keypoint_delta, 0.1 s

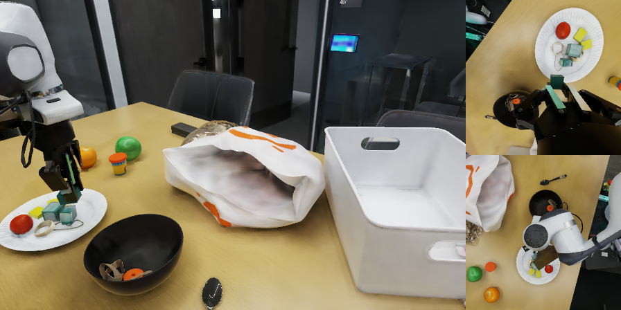R -337 336 514, 4 100 1, -15 0 99, 30. Camera 447, -1 45 89, 100 3 0

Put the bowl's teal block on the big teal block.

R460502536488500526501501467
